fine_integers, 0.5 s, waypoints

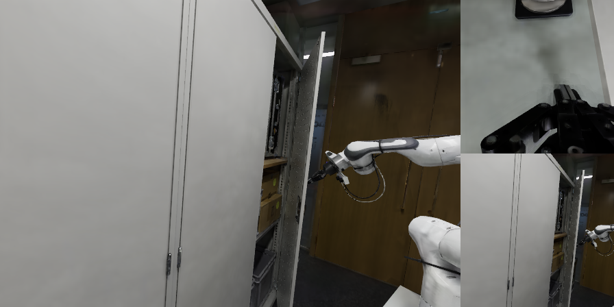R 571 -104 410, 58 47 -66, -64 77 0, 0. Camera -53 899 630, 81 -58 -9, -58 -81 8
57092,-10385,40976,-7848,21842,3497,0

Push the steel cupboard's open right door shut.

62943,-5774,41376,-7558,22076,3386,0
